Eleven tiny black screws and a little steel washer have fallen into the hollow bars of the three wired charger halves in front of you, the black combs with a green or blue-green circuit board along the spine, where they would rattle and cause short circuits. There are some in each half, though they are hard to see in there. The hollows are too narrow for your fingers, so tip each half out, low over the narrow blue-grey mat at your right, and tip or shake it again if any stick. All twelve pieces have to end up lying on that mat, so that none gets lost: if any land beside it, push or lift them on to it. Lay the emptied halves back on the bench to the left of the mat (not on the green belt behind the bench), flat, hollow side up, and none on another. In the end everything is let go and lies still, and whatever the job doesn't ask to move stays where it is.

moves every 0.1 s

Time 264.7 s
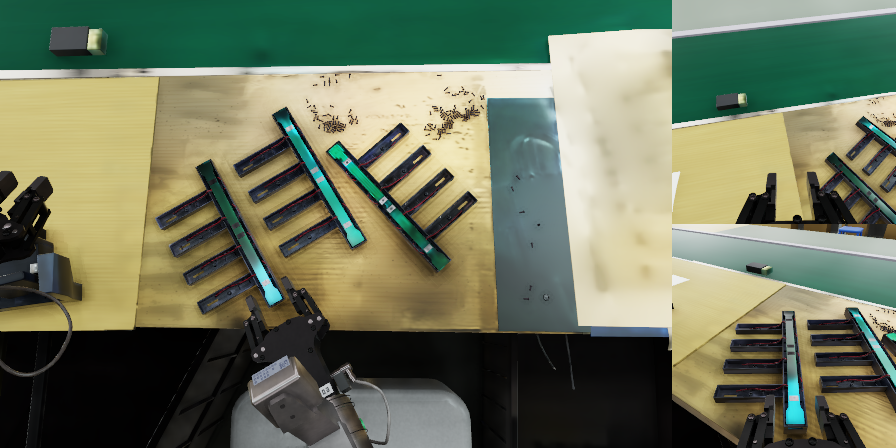C579 R472647259453534581587500550039e555601149 L424605281514557581599498484028e363541173

R500507503500500499494
R499507503500500500494
R498506503
R499503501499500500466
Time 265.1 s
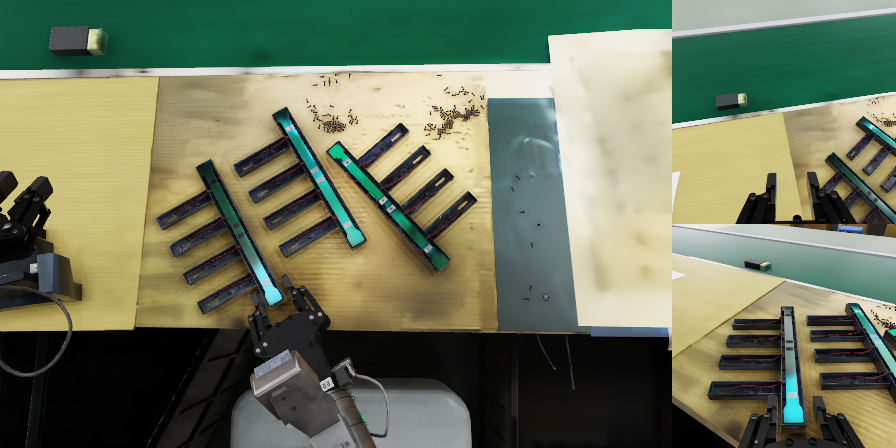C579 R472650260453534582587500550028e555601151 L424605281514557581599498484028e363541173

R499501500499500500466e504500505
R499499500500500500478e504500505
R500500501501500500478
R501500500500500500478
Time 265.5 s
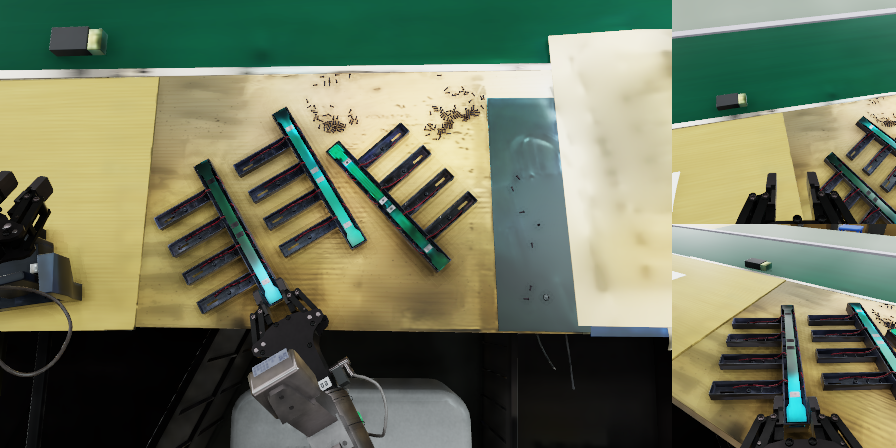C579 R471650260453534581587500550023e555601152 L424605281514557581599498484028e363541173

hold
hold
hold
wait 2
R501489500502500497490
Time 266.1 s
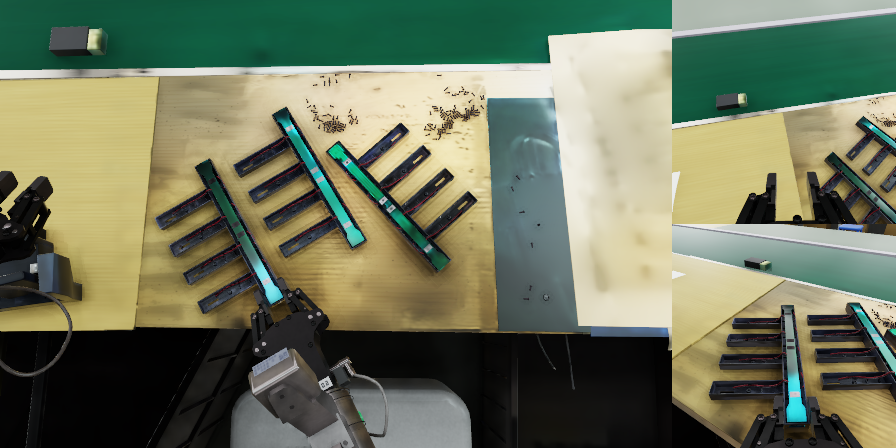C579 R472649260454535581587499550023e556601152 L424605281514557581599498484028e363541173

R501478500504500494490
R506471500507501490490
R513471499509501486490
R521476499510502484490
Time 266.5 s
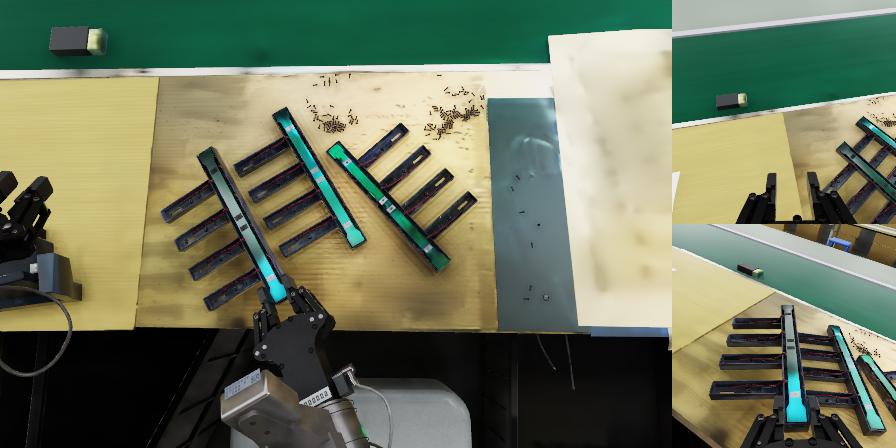C579 R476639261461534586586479547023e560600150 L424605281514557581599498484028e363541173

R526480499510502484490
R530485499508502485490
R534488500508503487490
R526491500506503490490
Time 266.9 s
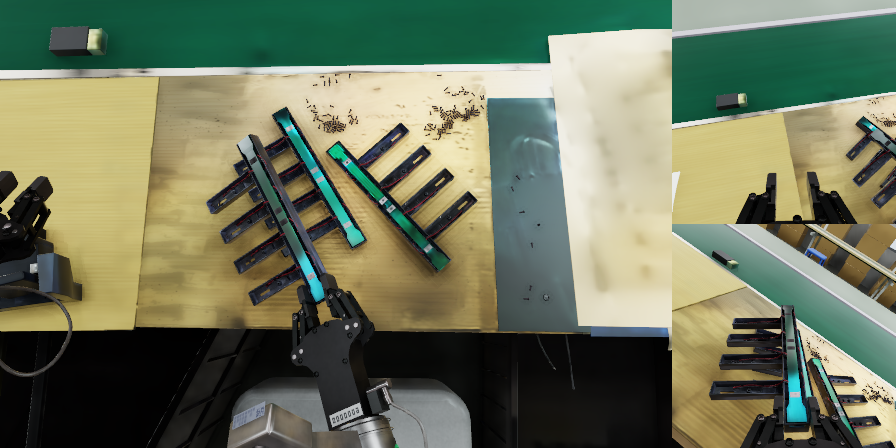C579 R488633260471531591580456540023e567598148 L424605281514557581599498484028e363541173

R527494499505503490490
R532491500506503489490
R533493500505503489490
R534492501506503489490
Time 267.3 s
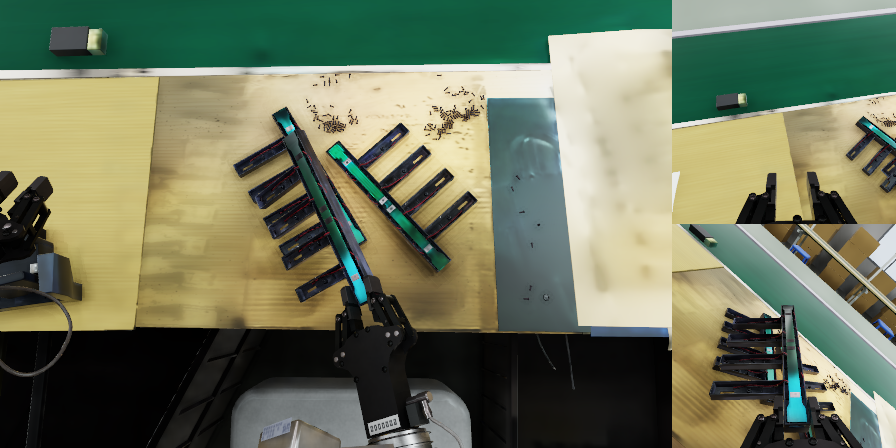C579 R501630260480528594574441534023e574596147 L424605281514557581599498484028e363541173

R535491501506503488490
R533493501505503489490
R532493501505503489490
R535493501506504487490
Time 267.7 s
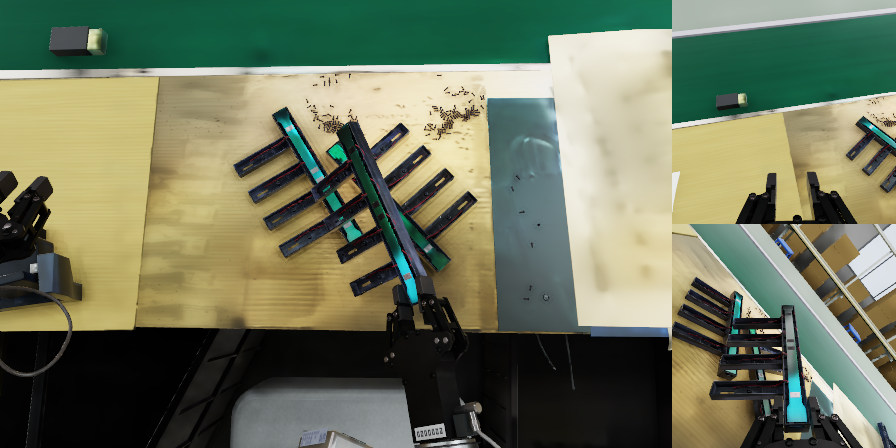C579 R514627260488524596564427526023e581593145 L424605281514557581599498484028e363541173

R531493501505504489490
R531494501504503488490
R534493502505503486490
R530494502505503489490
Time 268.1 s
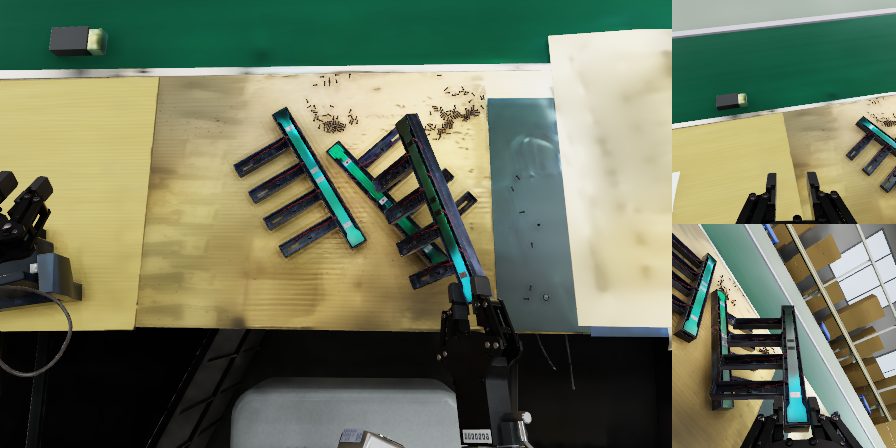C579 R527624260497519598551416518023e587589145 L424605281514557581599498484028e363541173

R529495502505503489490
R534495502505504486490
R529496502503503488490
R529497502503503488490
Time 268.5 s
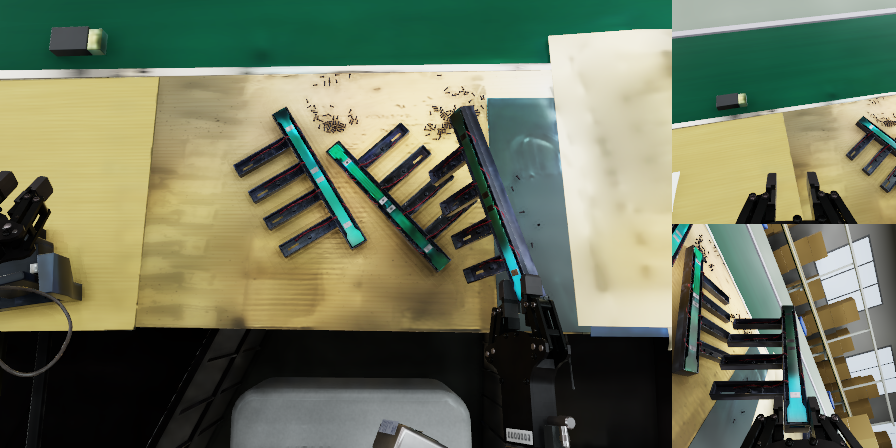C579 R539623261504514599536408512023e592586145 L424605281514557581599498484028e363541173

R533496502505504485490
R525497502504503488490
R520502502503502488490
R522503502504503484490
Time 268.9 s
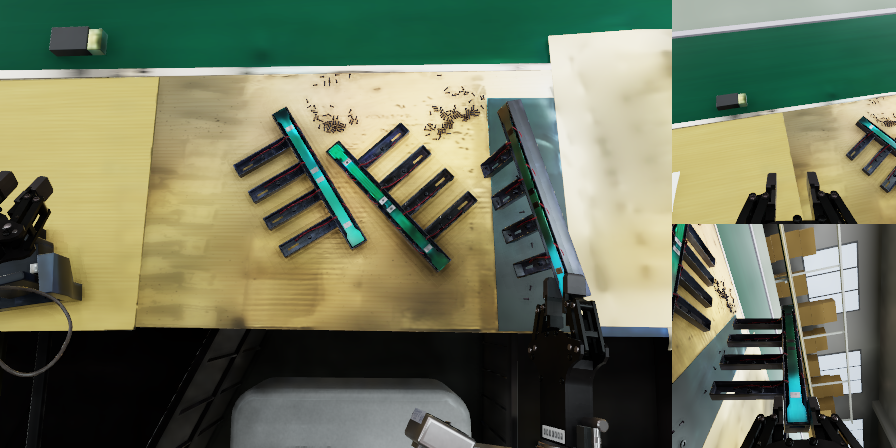C579 R549622261510508599518402506023e595584145 L424605281514557581599498484028e363541173

R519507502504503481490
R512509502505502481490
R503511500505501481490
R496512499504500481490
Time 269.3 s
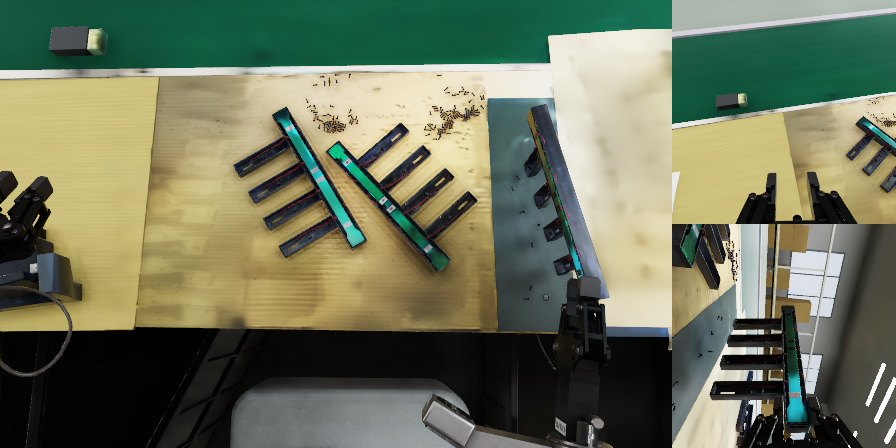C579 R554626261514499599489401500023e594585148 L424605281514557581599498484028e363541173

R489510499504499482490
R486508499504500482490
R490505500502500490490e488509500
R490504500502499491490e488507497
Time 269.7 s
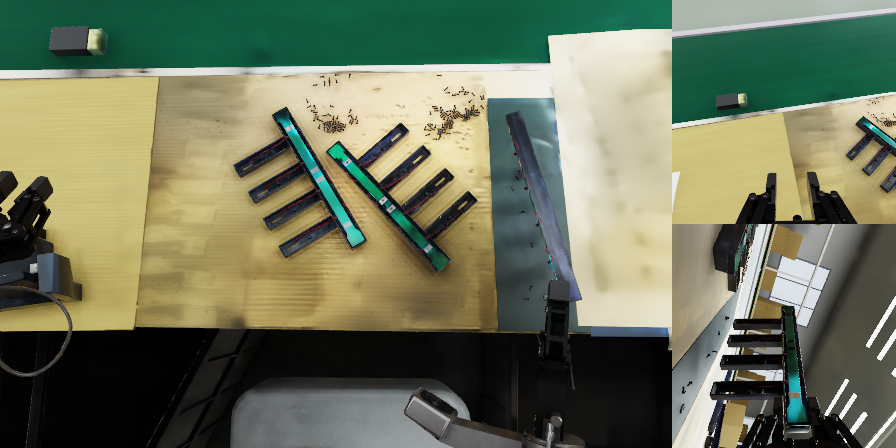C579 R549628261511492599468405496023e590589151 L424605281514557581599498484028e363541173

R494504498503500488490
R493506497502500489490
R494502500501500494490
R494502500501500495490e489506493
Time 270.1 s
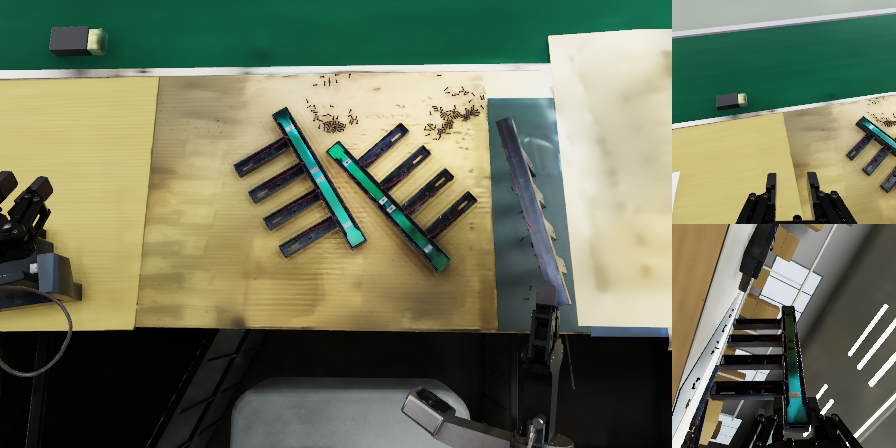C579 R547630260509488599456411493023e588590152 L424605281514557581599498484028e363541173

R494502500502500493490e485507490
R497507497502501492490
R497506498502501492490
R496504499501501494490
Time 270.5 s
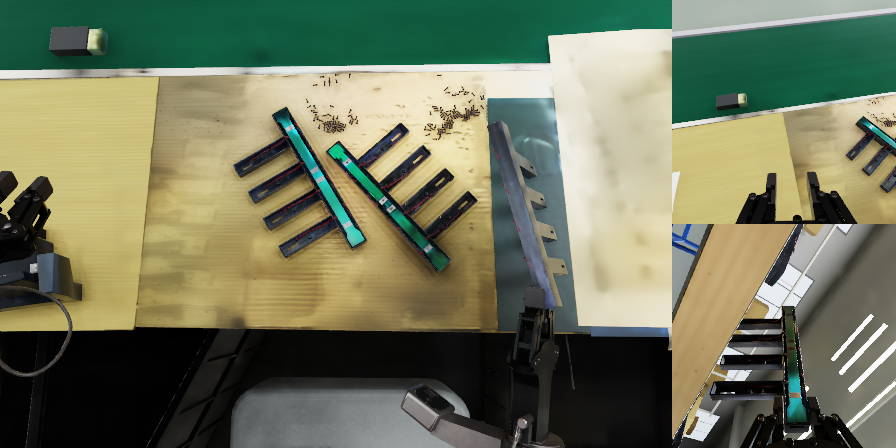C579 R545632259508485598446416492023e584592150 L424605281514557581599498484028e363541173

R497500501e491503493
R498499501e492503491
R502502499
hold
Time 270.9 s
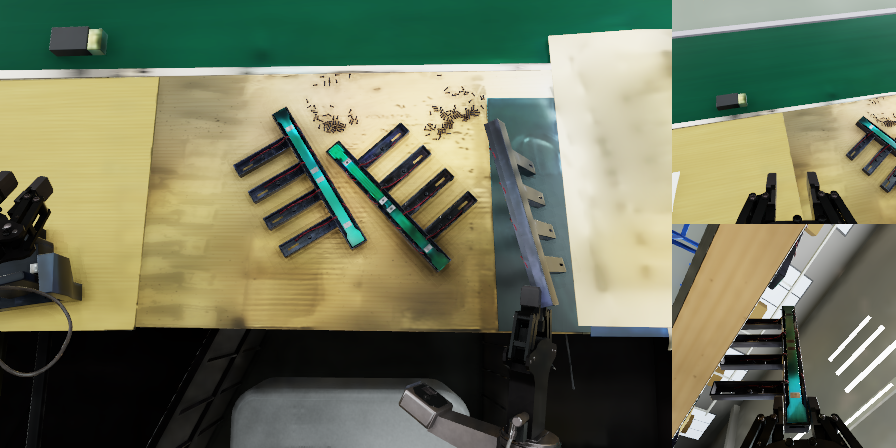C579 R544632260508484598445417492023e582593148 L424605281514557581599498484028e363541173

hold
hold
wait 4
R505496501498500508490
R510493502496500516490
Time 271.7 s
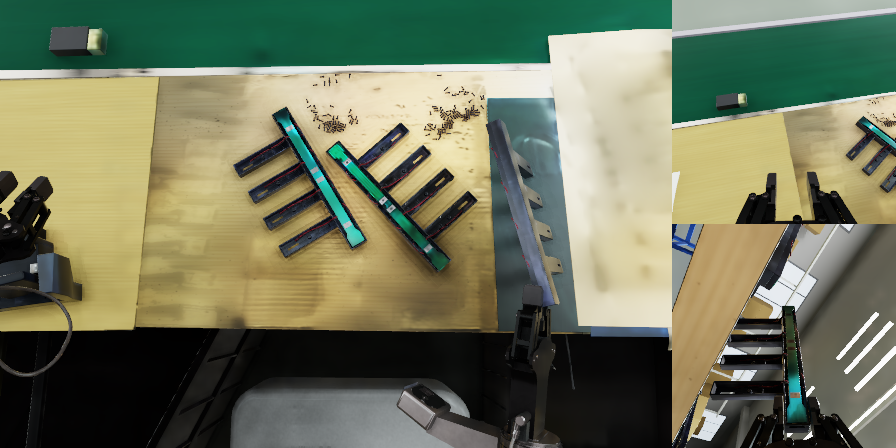C579 R545631260510487599452413494023e582593147 L424605281514557581599498484028e363541173

R514491503497500519490
R515492503496501519490e501495480
R516492502496501518490e501494480
R517492501496502519490
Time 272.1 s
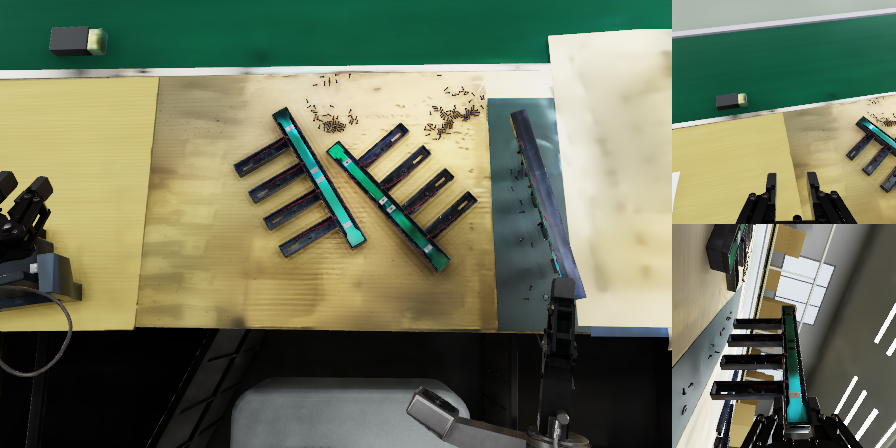C579 R551629261513496599478402499023e583590141 L424605281514557581599498484028e363541173

R511489501496501519490
R507486501496500518490
R499486500496499518490
R493487499496498519490
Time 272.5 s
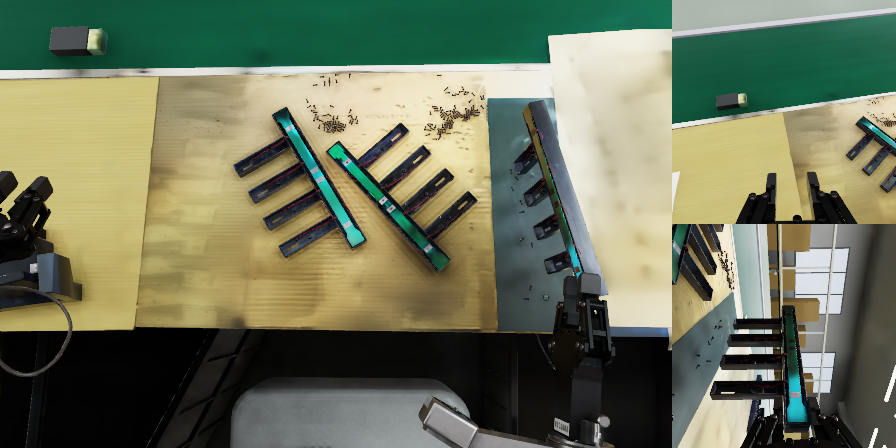C579 R553624262513504599506400504023e585588136 L424605281514557581599498484028e363541173

R483491498496497519490
R477494497496497518490
R469499496495496518490
R464502496495496517490
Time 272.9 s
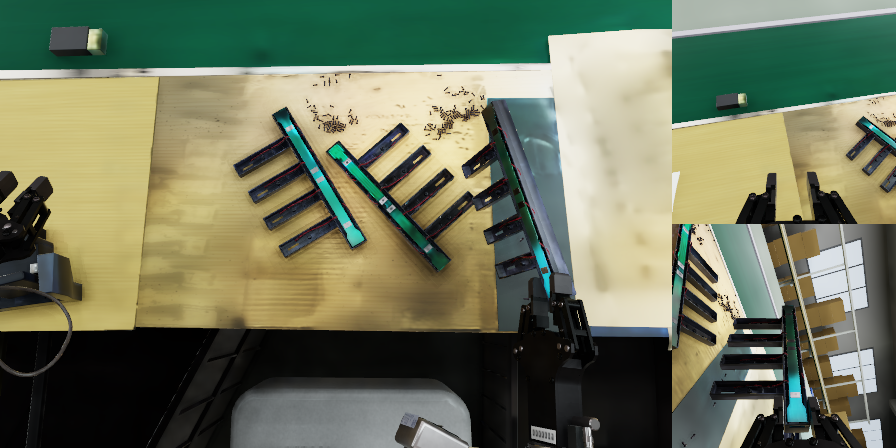C579 R543622261506512599532406510023e583588134 L424605281514557581599498484028e363541173

R473503497497497511490
R472503498497497511490
R467504499495496514490
R470503499496497512490
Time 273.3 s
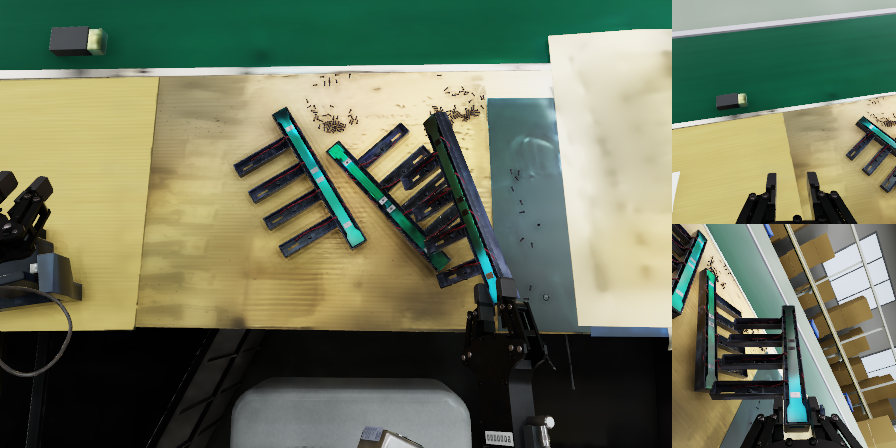C579 R531624260499518598547413516023e579590134 L424605281514557581599498484028e363541173

R471502499497497511490
R465505499495496513490
R468505499495496512490
R469504500496497512490
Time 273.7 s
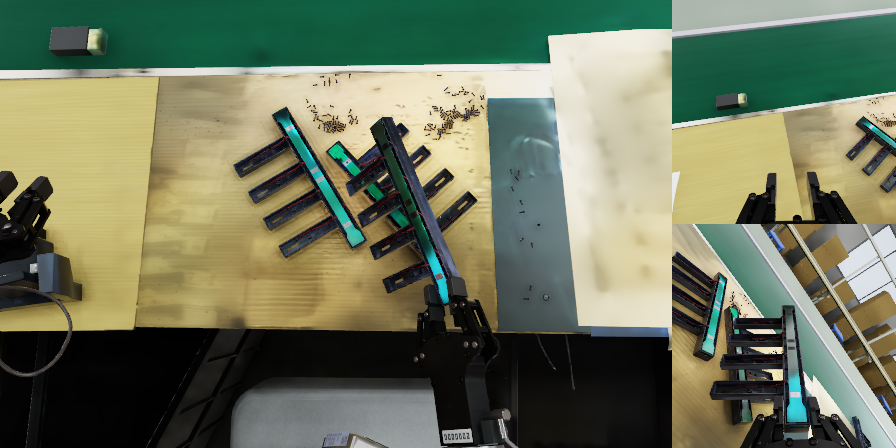C579 R519626260491522597560424523023e573593134 L424605281514557581599498484028e363541173

R466506499495497513490
R467505499495496511490
R467505499495496511490
R465507500494496512490
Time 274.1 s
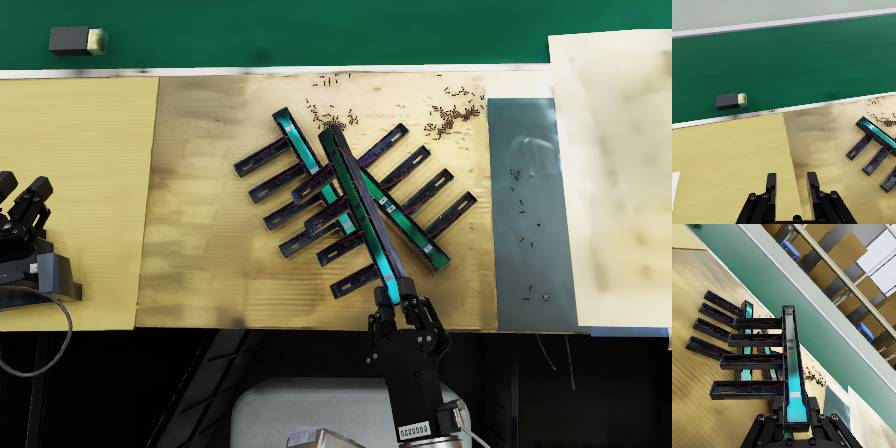C579 R506629260482527595571437531023e567595136 L424605281514557581599498484028e363541173

R465506499495497512490
R466506500495497511490
R463508499494496512490
R465506500494496511490
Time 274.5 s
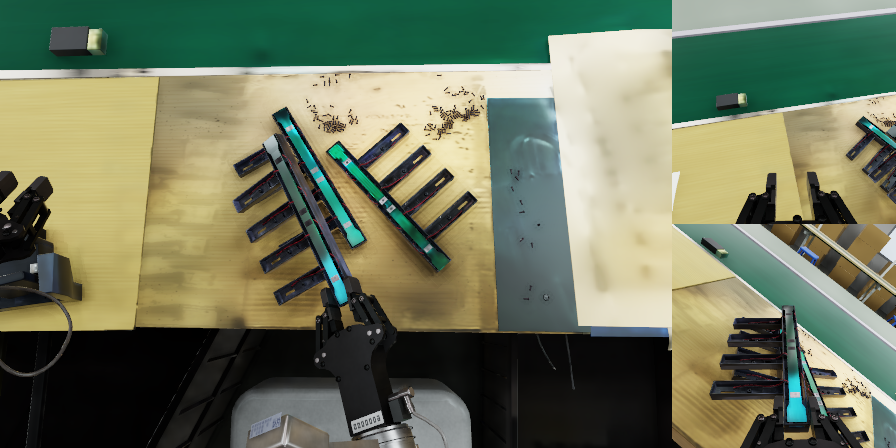C579 R492633260473531591579452539023e560597138 L424605281514557581599498484028e363541173

R465507500494497512490
R464509500493497514490
R472508499494497511490e493504512
R476510500493497512490e496504514
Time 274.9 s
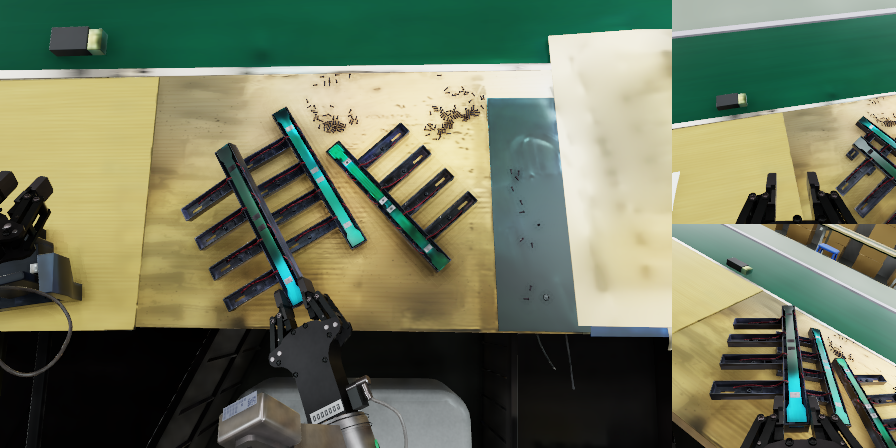C579 R479637259464533587584472546023e554599141 L424605281514557581599498484028e363541173

R475514501492497514490
R478522501491498515490
R484525502491499515490
R493526502494499510490e502503515
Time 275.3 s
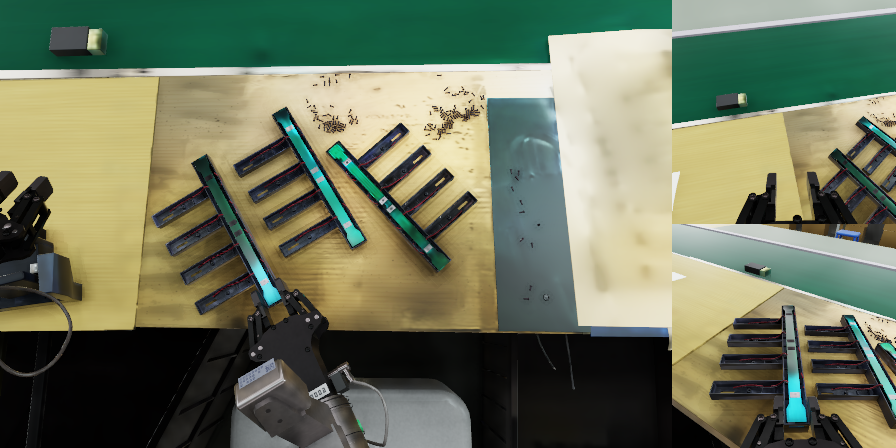C579 R472646260454534582587496550023e551600145 L424605281514557581599498484028e363541173

R498522502497499506490e507503517
R500512501499499501514
R500504501500500500512
R499499501500500500510
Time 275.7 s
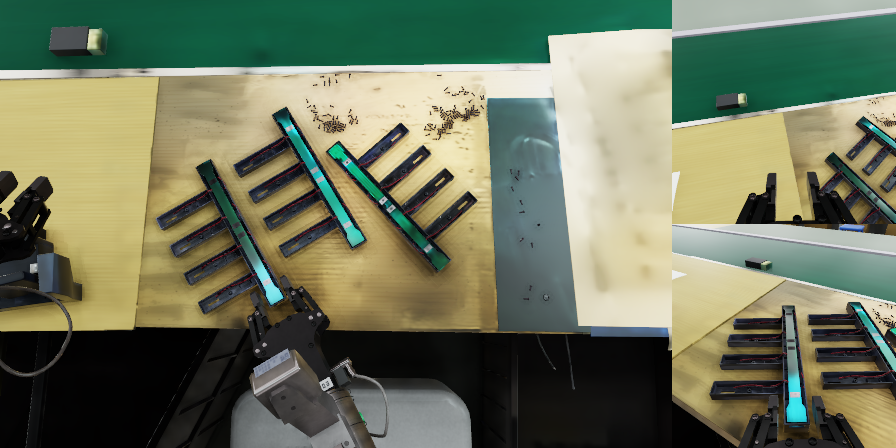C579 R472650260453535581587500550033e552601148 L424605281514557581599498484028e363541173

R500499501
hold
hold
hold
R501486500
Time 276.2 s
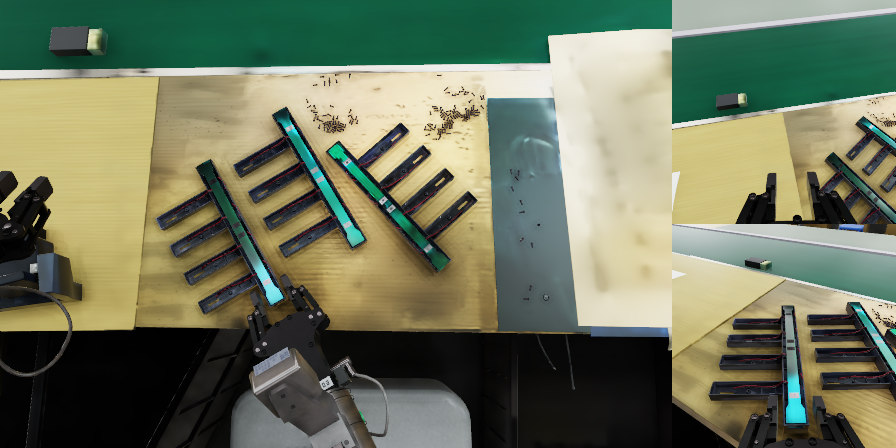C579 R472649260453535581587500550033e553601148 L424605281514557581599498484028e363541173

R503473501
R510461502500500500526
R515457503500499500526e522497497
R519455505501500501517e524497499
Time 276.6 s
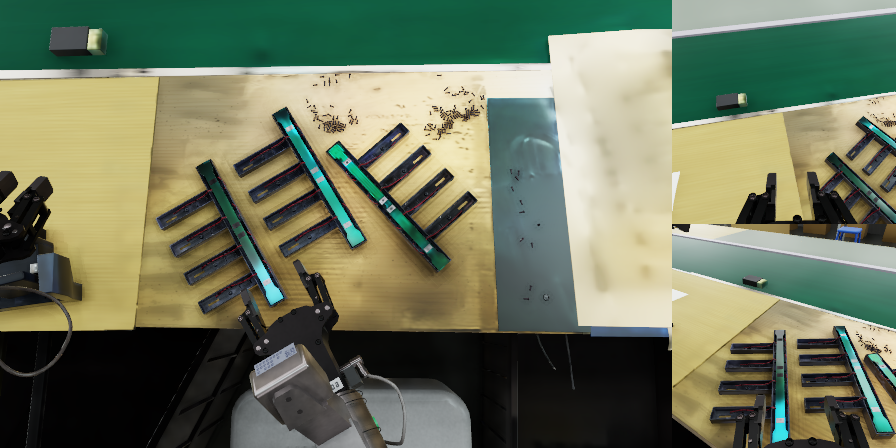C579 R476634262453535581587501550058e557600146 L424605281514557581599498484028e363541173

R521456506
R514473504
R505492501
R500503497
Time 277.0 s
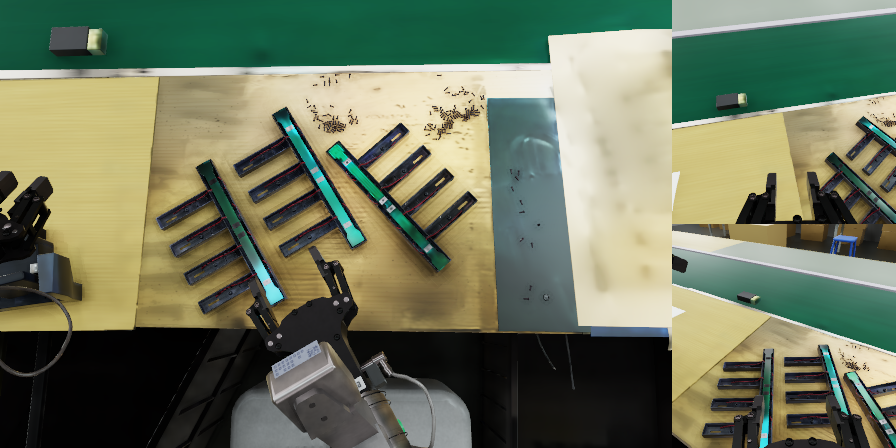C579 R480624263453533582587500550059e562599146 L424605281514557581599498484028e363541173

R500503498
R500503498
R500502498
R500502498
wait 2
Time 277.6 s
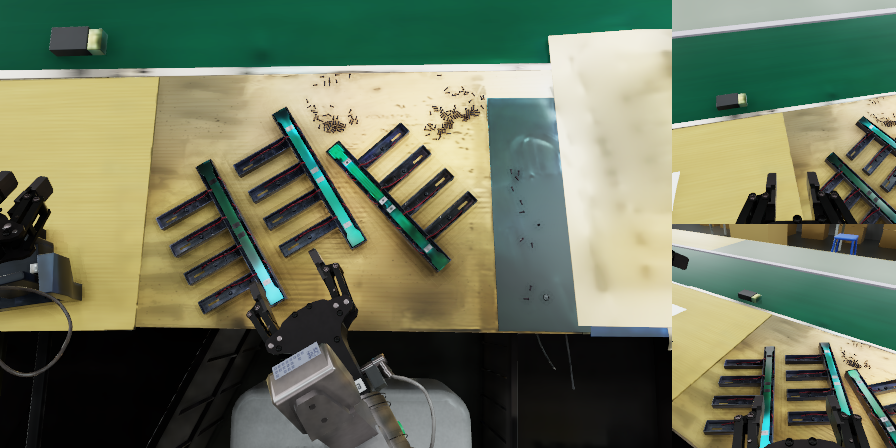C579 R480625263453534582587500550059e562599146 L424605281514557581599498484028e363541173

hold
hold
hold
hold
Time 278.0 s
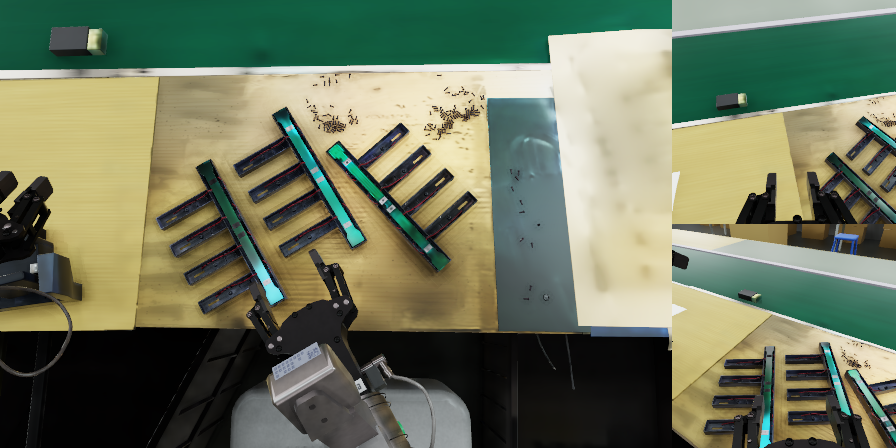C579 R480625263453534581587500550059e562599146 L424605281514557581599498484028e363541173

hold
hold
hold
hold
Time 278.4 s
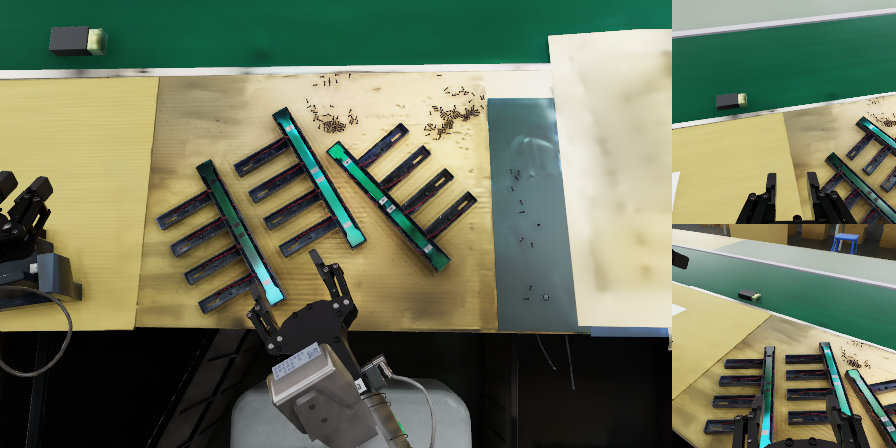C579 R480625263453534581587500550059e562599146 L424605281514557581599498484028e363541173

hold
hold
hold
hold
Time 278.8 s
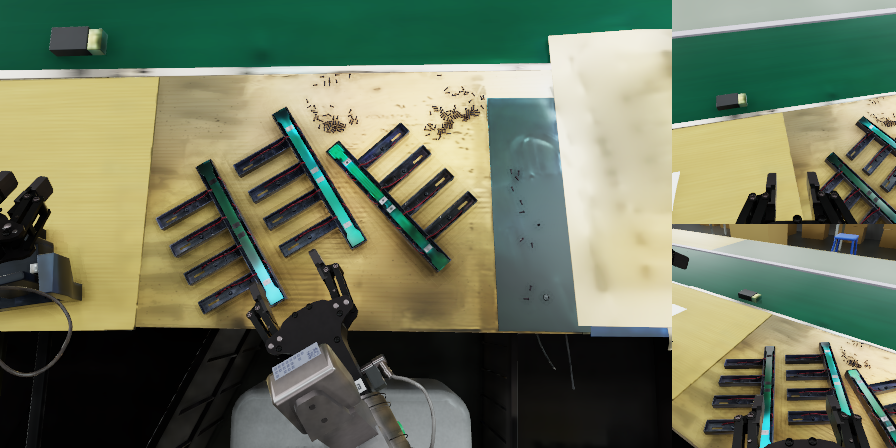C579 R480625263453534581587500550059e562599146 L424605281514557581599498484028e363541173

done
